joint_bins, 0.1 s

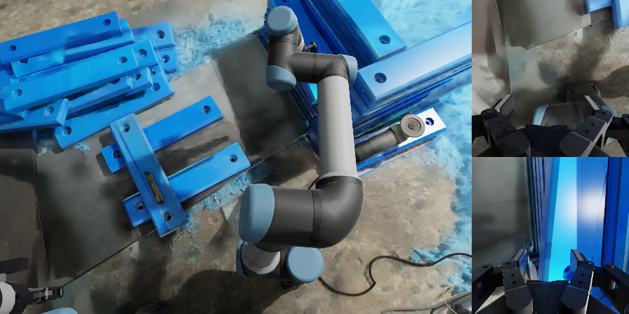R joints -208 -80 87 -110 -110 -29, 563 -512 313, 2 -39 -92, -2 -92 39, 56. L joints -184 -131 110 -68 -90 8, 190 393 360, -3 0 -100, -20 -98 1, 85. Camera 66 -71 1209, 30 -13 -94, -39 -92 0

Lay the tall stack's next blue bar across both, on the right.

139 136 133 105 103 127 167 128 128 128 128 128 128 255
